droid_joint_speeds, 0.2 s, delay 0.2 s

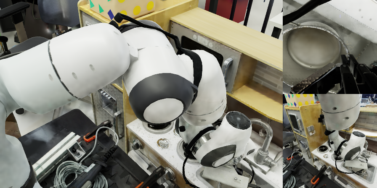R joints -30 66 11 -96 -14 166 -43, 601 -178 58, 11 7 -99, -50 86 1, 7. Camera -3 -491 958, 48 61 -63, 79 -62 0

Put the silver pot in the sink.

[-0.03, 0.01, 0.02, 0.02, -0.02, -0.03, 0.01, 0.62]
